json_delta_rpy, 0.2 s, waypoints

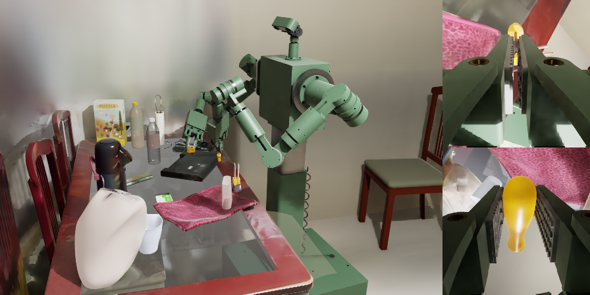R 447 -107 195, 41 75 -52, -88 19 -43, 24. L 359 49 244, -23 -55 -80, -77 -41 50, 3. Camera 943 1678 878, -32 -88 -34, -94 34 0

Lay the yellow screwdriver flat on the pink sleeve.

{"right": {"grip": 0.00}, "left": {"position": {"x": 40.5, "y": 25.8, "z": 10.0}, "rotation": {"roll": -9.8, "pitch": 2.7, "yaw": 8.4}, "grip": 0.00}}
